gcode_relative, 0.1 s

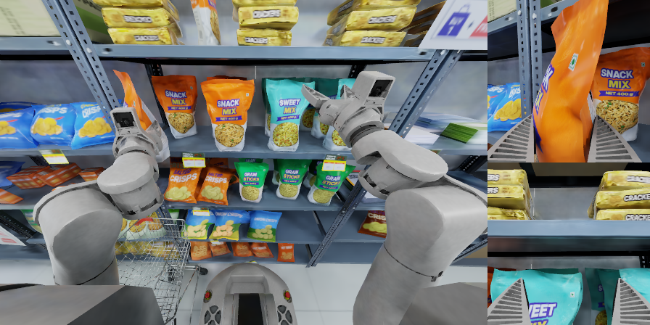R 392 -237 259, 96 -2 29, -1 -100 0, 119. L 351 374 151, 87 50 4, 50 -87 -4, 78. Base. Camera -110 23 299, 84 0 -54, 0 -100 0

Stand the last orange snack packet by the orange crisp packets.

T1 G91 G1 X0.0 Y0.0 Z0.0 A0.0 B0.0 C0.0 S120.0
T2 G91 G1 X11.0 Y0.3 Z0.8 A-0.2 B0.2 C1.8 S39.3
